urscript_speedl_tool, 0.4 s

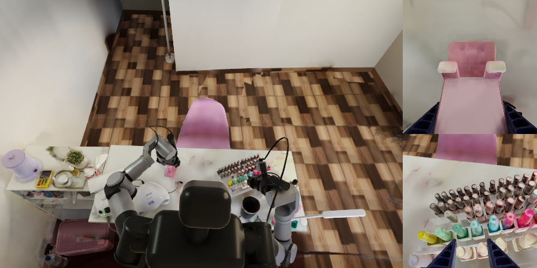R 263 1152 519, -26 68 68, 96 14 23, 34. L -177 1278 641, 2 98 18, 98 1 -18, 64. Camera 1392, 0 83 56, 100 0 0

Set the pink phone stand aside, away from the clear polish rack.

speedl(in_tool([-0.156, 0.055, 0.000, 0.25, -0.66, 0.40]), a=5) # right
rq_move(255) # right
speedl(in_tool([-0.004, -0.225, 0.019, -0.02, -0.01, 0.01]), a=5) # left
rq_move(144) # left
